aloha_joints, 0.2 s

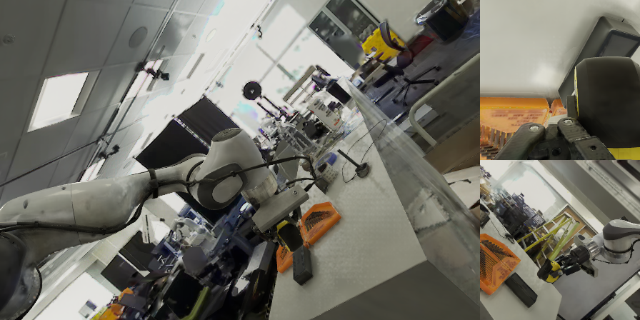R joints 23 12 -23 -115 38 119 -81, 576 123 122, -2 47 -88, -86 44 25, 50. Camera 236 -531 408, 54 84 -7, 52 -40 -75
[0.409, 0.212, -0.395, -2.013, 0.668, 2.082, -1.415, 0.57]

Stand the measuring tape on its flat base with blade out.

[0.403, 0.263, -0.412, -1.920, 0.638, 1.941, -1.167, 0.12]
